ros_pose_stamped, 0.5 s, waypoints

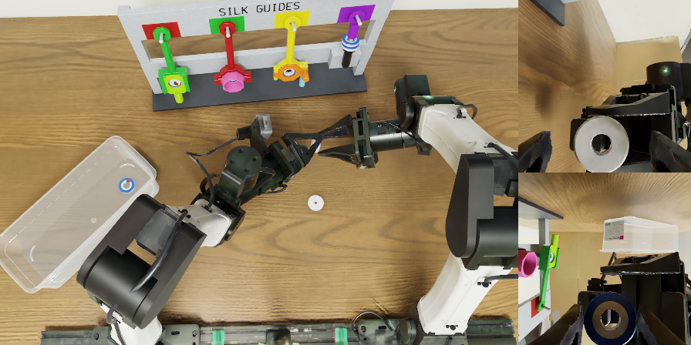R 360 -96 126, 1 94 -35, -100 1 0, 33. L 357 -68 130, 56 -80 -22, 0 -26 96, 57. Camera 43 39 904, 32 -1 -95, -2 -100 0
right_pose: {position: {x: 0.3604, y: -0.0960, z: 0.1259}, orientation: {x: -0.578, y: 0.583, z: 0.401, w: 0.407}}
right_gripper: {position: 0.0326}
left_pose: {position: {x: 0.3565, y: -0.0678, z: 0.1301}, orientation: {x: 0.760, y: 0.180, z: 0.232, w: 0.580}}
left_gripper: {position: 0.0571}

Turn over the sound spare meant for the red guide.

right_pose: {position: {x: 0.3613, y: -0.0996, z: 0.1254}, orientation: {x: -0.596, y: 0.577, z: 0.385, w: 0.405}}
right_gripper: {position: 0.0000}
left_pose: {position: {x: 0.3438, y: -0.0267, z: 0.1408}, orientation: {x: 0.760, y: 0.181, z: 0.232, w: 0.580}}
left_gripper: {position: 0.0580}
